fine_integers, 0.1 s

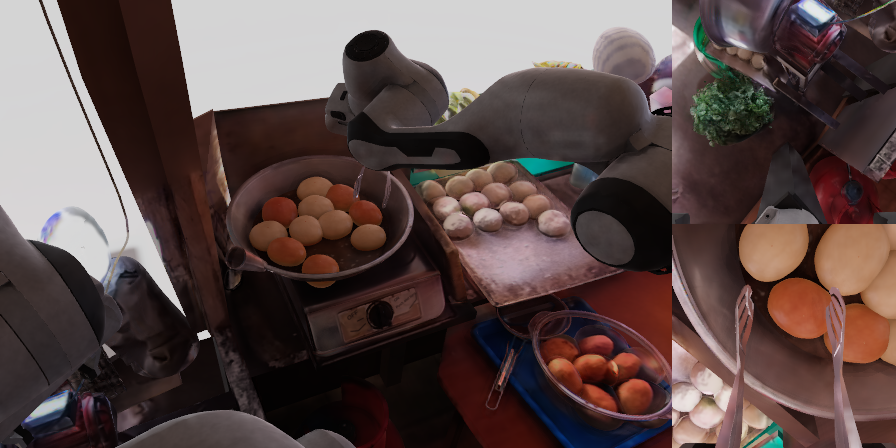R 667 6 325, 33 -21 -92, 56 83 1, 55. L 154 512 408, 0 -1 -100, 75 -66 0, 78. Camera -242 279 983, 72 -15 -67, -20 -98 0
66702,590,32543,8097,26278,-1544,5480,15407,51206,40759,28569,12942,-25,7800

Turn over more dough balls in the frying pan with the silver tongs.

67207,559,31854,6704,28811,-645,5441,15408,51208,40760,28562,12950,-21,7800
